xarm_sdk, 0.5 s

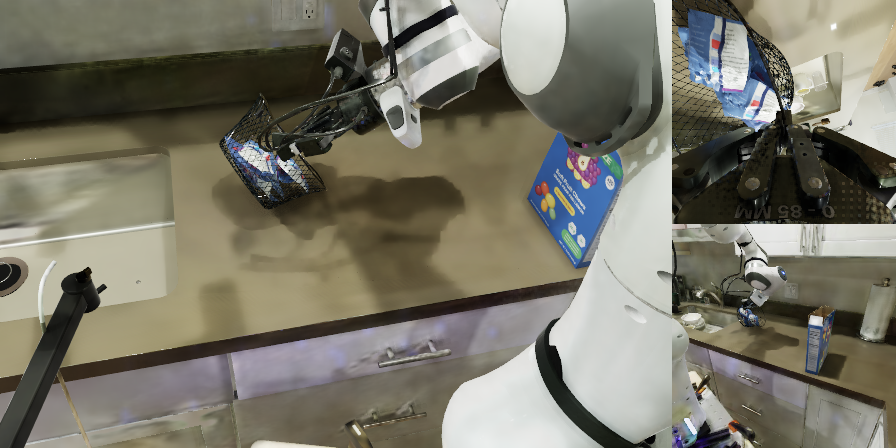R 470 332 165, -12 80 -59, -97 2 22, 3. Camera -235 218 734, 70 3 -71, 9 -100 5
arm.set_servo_cartesian([470.4, 331.8, 165.1, 159.4, 50.7, -107.2])
arm.set_gripper_position(34)

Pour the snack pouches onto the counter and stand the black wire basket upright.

arm.set_servo_cartesian([505.1, 303.2, 172.7, 118.6, 60.5, -144.4])
arm.set_gripper_position(5)
